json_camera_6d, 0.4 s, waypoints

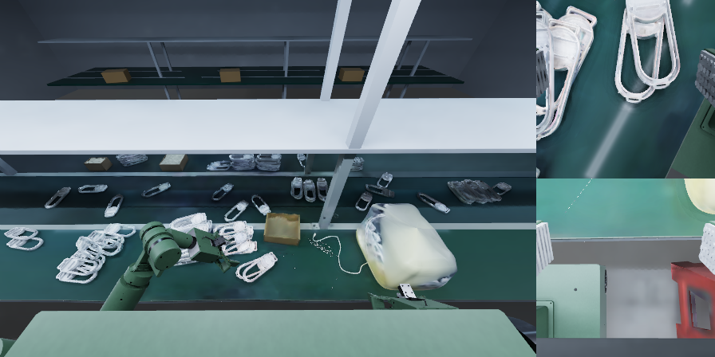R 374 383 591, 1 38 93, 100 0 -1, 85. L -138 296 721, 44 47 77, 48 60 -64, 85. Base. Camera 888, -1 -73 -68
{"right": {"position": [0.374, 0.383, 0.591], "rotation": [0.001, -0.927, 0.376, 1.000, -0.002, -0.008], "gripper": 0.085}, "left": {"position": [-0.138, 0.296, 0.721], "rotation": [0.759, -0.650, -0.041, 0.480, 0.600, -0.640], "gripper": 0.085}, "base": [0.000, 0.000, 0.000]}

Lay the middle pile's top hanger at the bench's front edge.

{"right": {"position": [0.374, 0.383, 0.591], "rotation": [0.002, -0.927, 0.375, 1.000, -0.002, -0.009], "gripper": 0.085}, "left": {"position": [-0.138, 0.297, 0.721], "rotation": [0.758, -0.651, -0.040, 0.481, 0.599, -0.640], "gripper": 0.085}, "base": [0.018, -0.004, 0.001]}
